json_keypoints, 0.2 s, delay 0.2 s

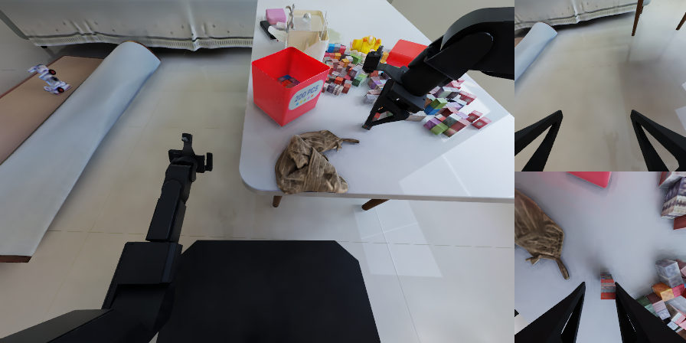R 540 -257 42, 15 20 -97, 83 -55 1, 42. L 602 270 -195, 84 7 -53, -1 -99 -15, 99. Base. Camera 220 24 320, 51 1 -86, 0 -100 -1
{"right": {"points": [521.9, -280.7, 157.8, 513.5, -239.3, 41.3, 565.6, -273.7, 42.0]}, "left": {"points": [500.5, 261.2, -131.0, 601.6, 211.3, -203.3, 602.2, 328.8, -185.9]}, "base": [0.0, 0.0, 0.000]}

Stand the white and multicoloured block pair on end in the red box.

{"right": {"points": [523.4, -281.6, 157.9, 514.8, -239.7, 41.4, 567.7, -275.2, 42.1]}, "left": {"points": [500.5, 261.1, -131.0, 601.6, 211.2, -203.3, 602.2, 328.7, -185.9]}, "base": [0.0, 0.0, 0.001]}
